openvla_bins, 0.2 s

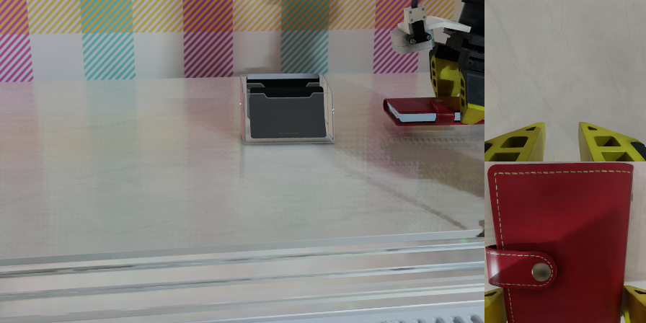R 258 -67 775, -21 92 33, -5 -35 94, 75. L -284 -100 564, 8 69 72, -7 72 -69, 23. Camera 197, 0 -95 -30

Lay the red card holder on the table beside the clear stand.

128 128 128 129 128 128 195 128 128 128 128 128 128 60
